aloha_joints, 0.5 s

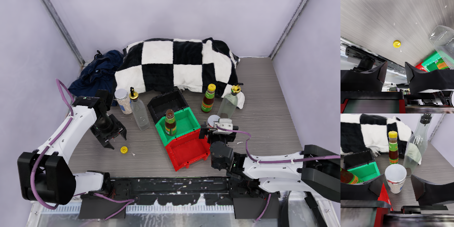R joints 65 68 11 45 70 10, 239 -158 132, 99 -9 -8, -8 -100 3, 82. L joints -7 76 55 -69 -1 -50, 177 255 108, 0 0 -100, 67 -74 0, 57. Camera -114 15 854, 49 2 -87, -1 -100 -3
[-0.130, 1.319, 0.960, -1.206, -0.011, -0.870, 0.61, 1.135, 1.189, 0.193, 0.780, 1.224, 0.168, 0.88]

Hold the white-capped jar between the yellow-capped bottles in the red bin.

[-0.130, 1.319, 0.960, -1.206, -0.011, -0.870, 0.62, 1.076, 1.453, 0.133, 1.166, 1.144, 0.129, 0.79]
